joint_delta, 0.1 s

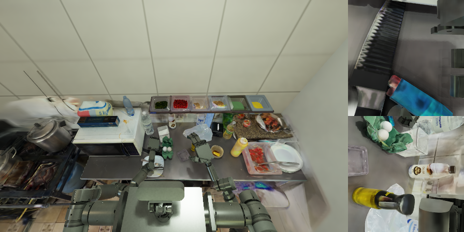R joints -116 92 -134 142 120 9 35, 405 -160 342, 44 45 -78, -90 18 -40, 121, tips -60 -29 152, -100 -165 147, -77 -188 143, -6 -90 63. L joints -106 -104 -77 41 -42 30 -113, 576 179 35, -6 12 -99, 90 44 -1, 51, tips -57 80 130, -66 138 126, -43 163 129, -11 105 32. Camera -55 -61 1267, 64 3 -77, 2 -100 -3

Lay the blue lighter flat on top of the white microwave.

R503499499497500502500503t500499500i500500500m500500500r500500500 L492501502484506507489502t500500500i500500500m500500500r500500500
